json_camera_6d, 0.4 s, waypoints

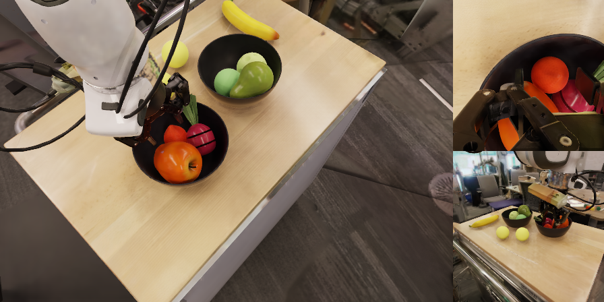R -111 -39 578, 10 34 93, 75 -64 15, 58. Camera 557, 0 -45 -89
{"arm": {"position": [-0.111, -0.039, 0.578], "rotation": [-0.651, -0.688, 0.322, 0.753, -0.641, 0.153], "gripper": 0.058}}

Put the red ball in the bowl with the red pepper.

{"arm": {"position": [-0.116, -0.068, 0.484], "rotation": [-0.653, -0.684, 0.325, 0.754, -0.626, 0.198], "gripper": 0.087}}
